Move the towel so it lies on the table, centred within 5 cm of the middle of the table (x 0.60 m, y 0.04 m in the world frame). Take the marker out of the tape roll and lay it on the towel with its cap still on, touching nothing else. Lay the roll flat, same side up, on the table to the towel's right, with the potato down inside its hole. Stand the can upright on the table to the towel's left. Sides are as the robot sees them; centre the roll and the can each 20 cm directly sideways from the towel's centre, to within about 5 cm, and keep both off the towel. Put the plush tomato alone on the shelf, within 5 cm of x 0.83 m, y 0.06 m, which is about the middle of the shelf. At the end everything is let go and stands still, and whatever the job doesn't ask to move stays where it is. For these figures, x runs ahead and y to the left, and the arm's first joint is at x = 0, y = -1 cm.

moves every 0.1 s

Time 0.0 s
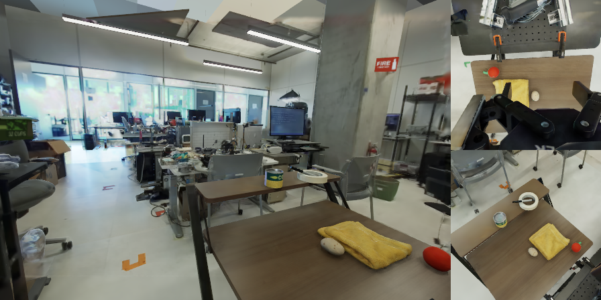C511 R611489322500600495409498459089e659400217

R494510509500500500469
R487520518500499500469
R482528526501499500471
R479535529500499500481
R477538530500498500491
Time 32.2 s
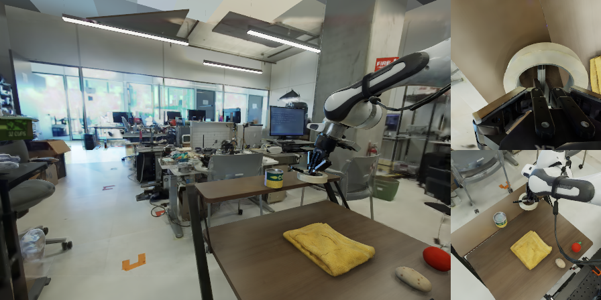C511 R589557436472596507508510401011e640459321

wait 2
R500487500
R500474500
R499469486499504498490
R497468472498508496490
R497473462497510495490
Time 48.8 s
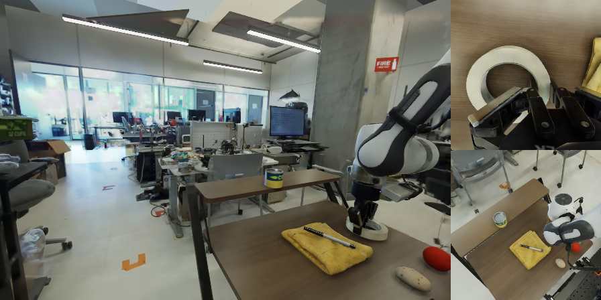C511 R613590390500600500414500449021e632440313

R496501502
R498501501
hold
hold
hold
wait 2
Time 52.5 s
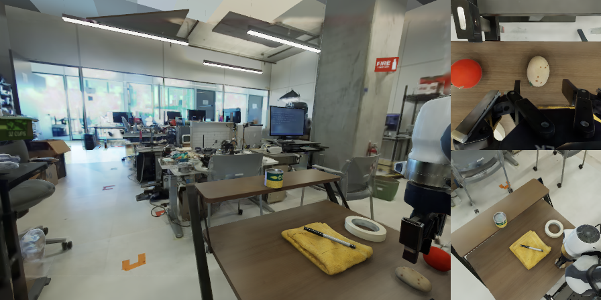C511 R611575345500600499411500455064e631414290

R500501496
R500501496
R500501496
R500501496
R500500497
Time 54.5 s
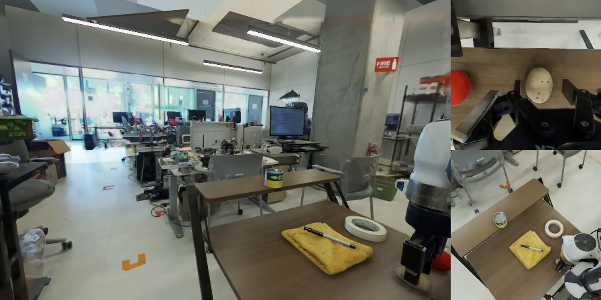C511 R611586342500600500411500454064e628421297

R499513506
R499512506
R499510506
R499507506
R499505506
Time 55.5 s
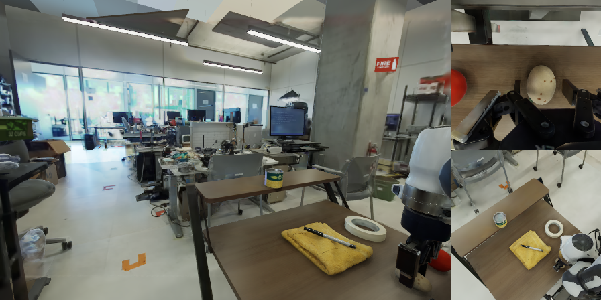C511 R611589344500600500411500454064e627424300

hold
hold
hold
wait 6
R500499499500499500460
R500498499500499500460
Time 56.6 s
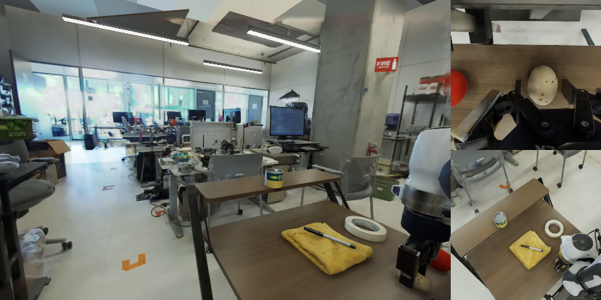C511 R611590344500600500411500454057e627424300

R500498499500499500460
R500498499500499500460
R500498499500499500460
R500498499500500500467
R500498499500500500467
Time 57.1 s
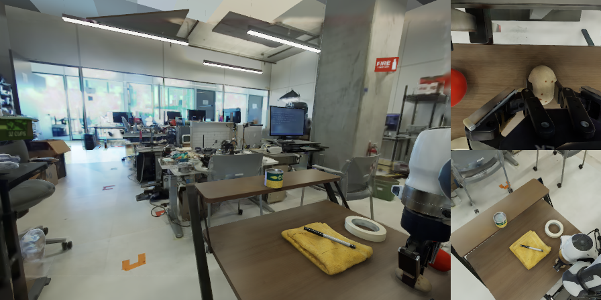C511 R611590344500600500412500453033e627424300

R500498499500500500467
hold
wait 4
R501490502
R501480505
R504474518
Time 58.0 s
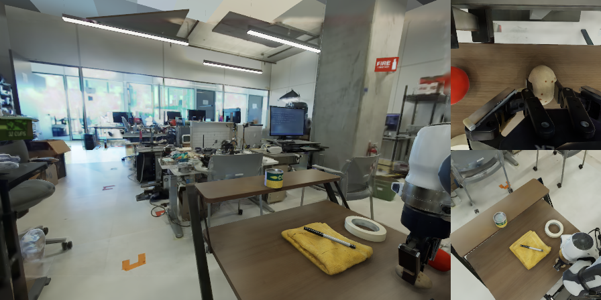C511 R611587344500600500412500453033e628422299

R507471530
R509474536
R510480544
R509486548
R508491549
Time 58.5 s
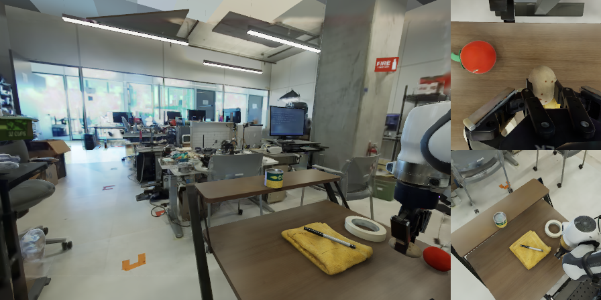C511 R615577357501600500411501454033e633418296

R507495551
R506497553
R505500553
R505504554
R505506555
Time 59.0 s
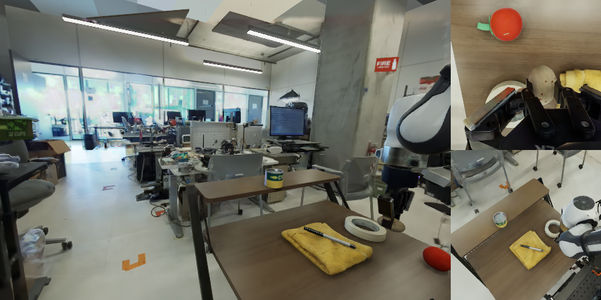C511 R619571373501600501411501454033e636419298

R505508555
R504510555
R503512551
R501513546
R500514540
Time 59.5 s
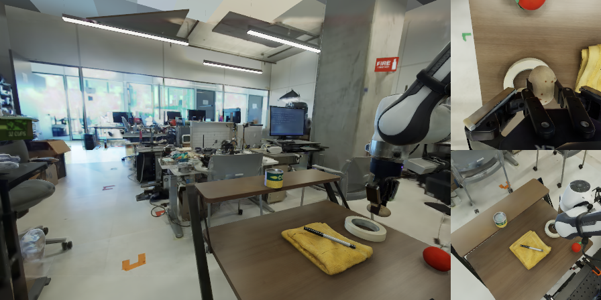C511 R623569388501600500411501454033e637425303

R498514533
R497519525
R495523518
R495525513
R495525511
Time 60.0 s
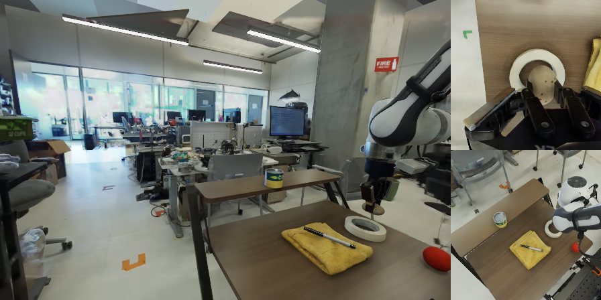C511 R624572393502600500411501454033e638429307

R495524511
R495523512
R495522512
R495520512
R495517511
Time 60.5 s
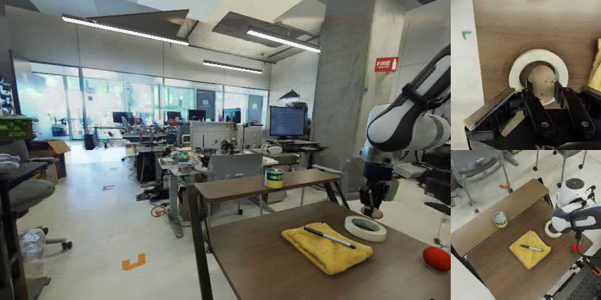C511 R624575394502600499411501454033e637431308

R495515510
R495513510
R495513509
R495513509
R496512508
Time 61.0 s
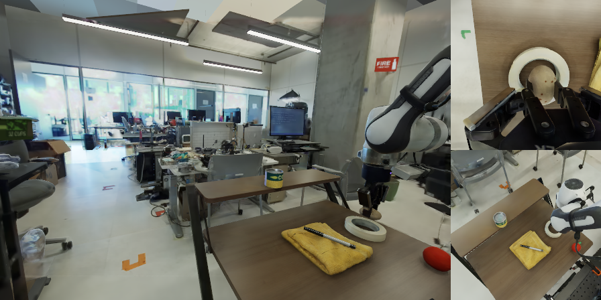C511 R623577395501600499412501453033e637433309

R497509507
R498505505
R498501502
R498498500
R499497499
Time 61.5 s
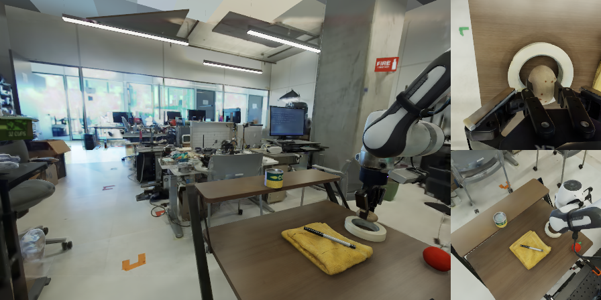C511 R622579397500600500412500453033e637436311

R500497498
R500498498
R501498498
R501498498
R501498498
R501498498
R501498498
R500505497
R499511497
R499515497
R498518498
R498518499
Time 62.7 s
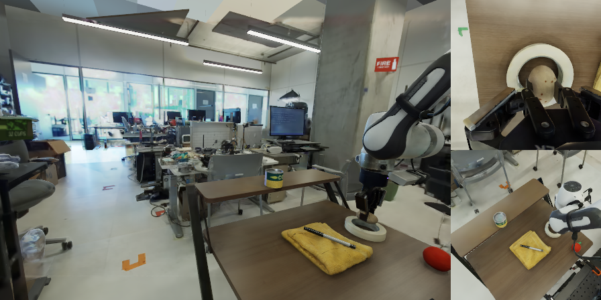C511 R622581396500600500412500453033e637436312

R498518500
R498517501
R498517502
R498517503
R498515504
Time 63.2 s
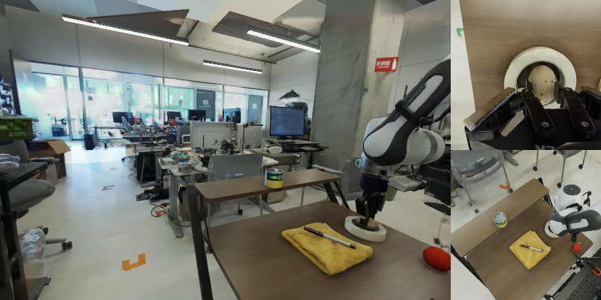C511 R622585395500600500412500453033e637438313

R498512505
R498510505
R498508506
R498507506
R498507505
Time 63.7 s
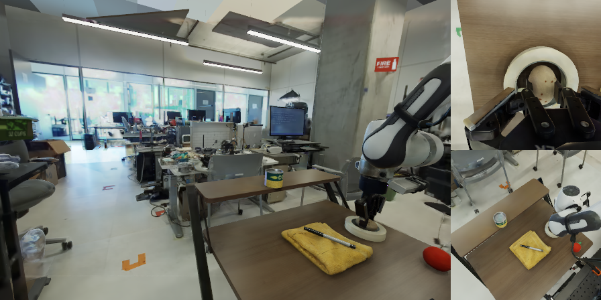C511 R622587396500600500412500453033e637440313

R498506503
R498504502
hold
hold
R501498499
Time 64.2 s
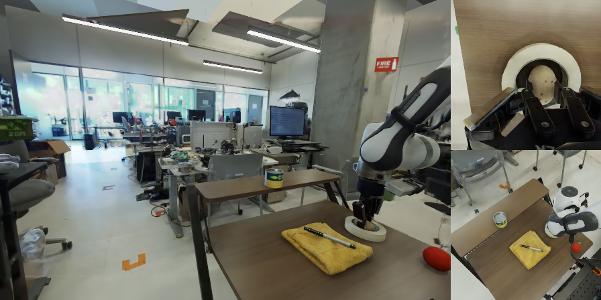C511 R621588397500600500412500453033e636442314

R501498499
R502498498
R502498498
R502498498
R501498498
R501498498
R500498498
R500498498
R500498498500500500518
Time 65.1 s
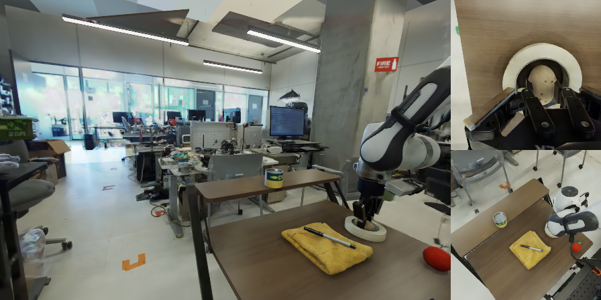C511 R622588397500600500412500453033e636442314

R500498498500500500518
R500498498500500500518
R500498498500500500512
R500486498
R500475498
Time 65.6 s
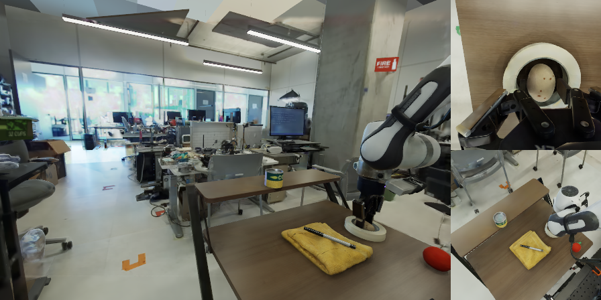C511 R622587397500600501412500453051e636440313

R488460500
R477449501500501500500
R460446503500502500500
R449448504
R443454506500502501500
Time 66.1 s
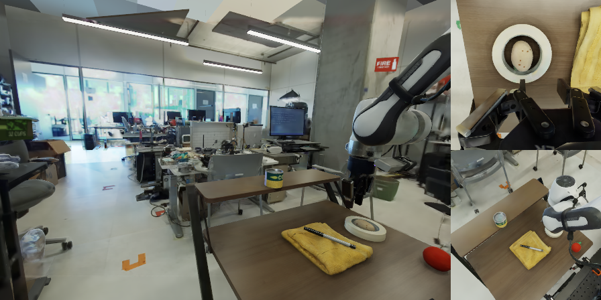C511 R610569400499600503411501454051e633432308

R441459509
R442463513500502501500
R441465516
R447469517500502501500
R452474516
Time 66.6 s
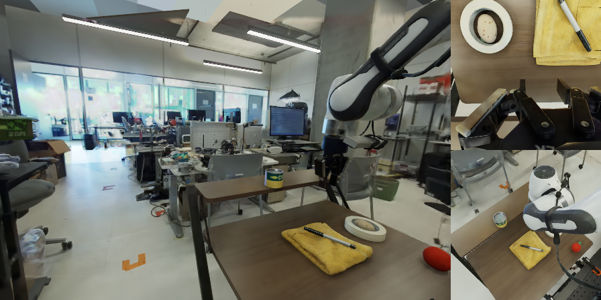C511 R587554403498600506410501456051e626429303

R457477516
R473487513
R472489514499501500500
R470490516
R463488517499502500500
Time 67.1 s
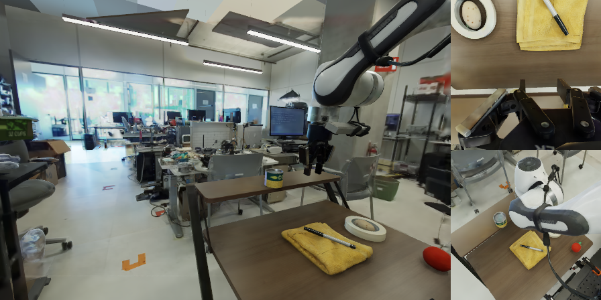C511 R575545405497600507410500457051e621429302

R470493515
R468492516
R467492517500501500500
R462489519
R471494517
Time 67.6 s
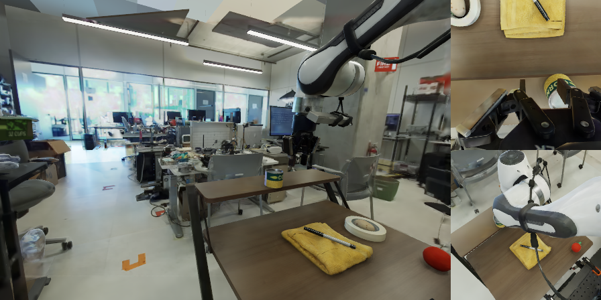C511 R562538407497600508409500458051e617432303

R471494517500501500500
R473496517
R474496517
R475497516
R478499516500501499500
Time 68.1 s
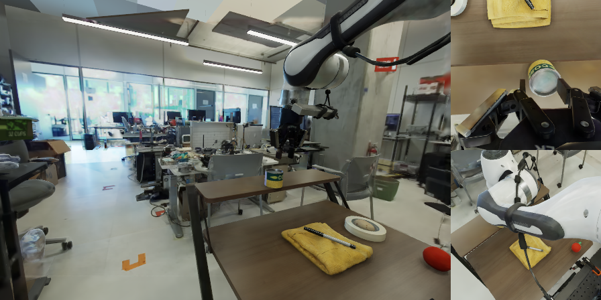C511 R551533410496600508409500459051e613437304

R487503514
R493510513
R497515513
R499517512
R499517511
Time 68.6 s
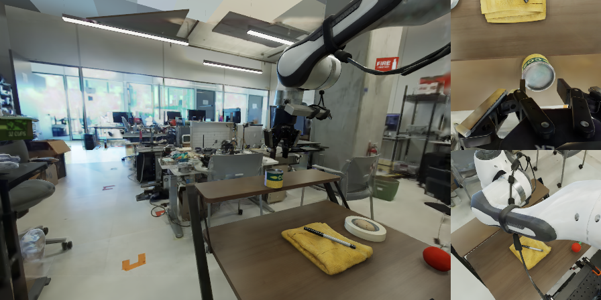C511 R548534411495600509409499459051e611441305

R499517510
R499516510
R499515510
R501512510
R502510509
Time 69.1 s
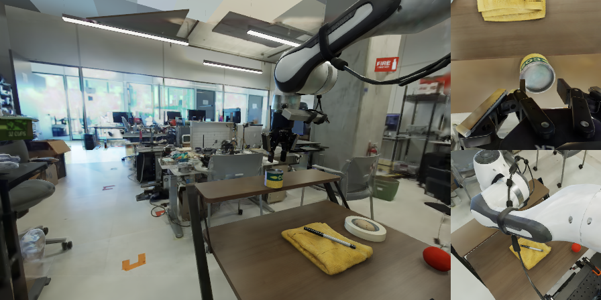C511 R546537412495600509409499459051e610444306

R503508509
R503507508
R503507508
R504507507
R503506508
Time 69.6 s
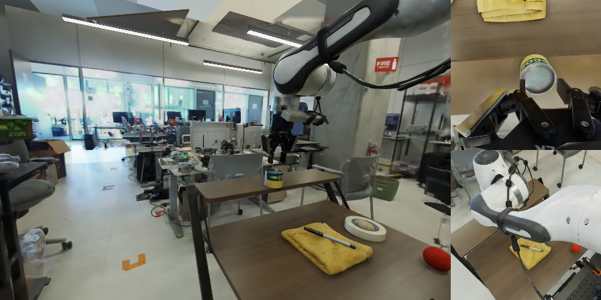C511 R546539412496600508409500460051e610445307

R503503508
R502499507
R501497504
R499496501
R499497499
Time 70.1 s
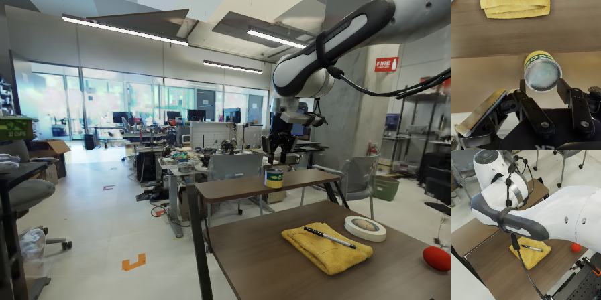C511 R547539415497600509408501460051e610448308

R499499498
R500500497
R501501498
R501501498
R501501498
R501501498
R501501498
R501501498
R501500498
